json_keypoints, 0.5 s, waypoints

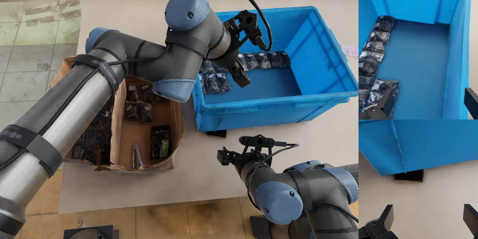R 273 -165 156, 55 -9 -83, -16 -99 0, 87. L 475 -163 323, 12 -61 -78, -97 -23 4, 88. Camera 118 73 836, 38 -7 -92, -9 -99 4
{"right": {"points": [206.5, -154.2, 255.4, 281.1, -112.2, 155.7, 264.1, -218.2, 156.1]}, "left": {"points": [460.9, -90.0, 416.8, 422.6, -175.7, 324.8, 527.2, -150.9, 321.0]}}

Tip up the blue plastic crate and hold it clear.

{"right": {"points": [206.3, -153.9, 255.2, 281.1, -112.0, 155.5, 264.1, -217.9, 156.1]}, "left": {"points": [407.1, -192.9, 374.9, 352.1, -271.6, 284.9, 459.6, -268.3, 280.8]}}
